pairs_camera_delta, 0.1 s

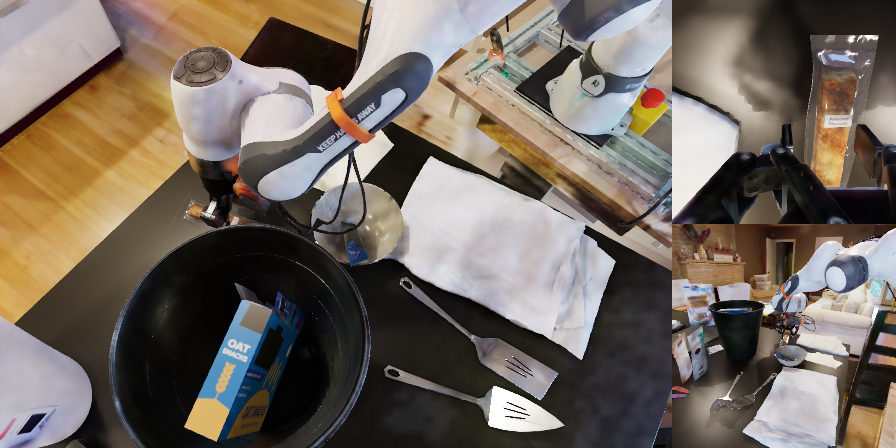R -196 -21 802, -11 48 87, -31 82 -49, 50. Camera 737, 0 -46 -89

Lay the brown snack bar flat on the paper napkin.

position x=-15 y=+12 z=+12 rotation rx=-0.9 ry=-0.5 rz=+1.3 grip=-1
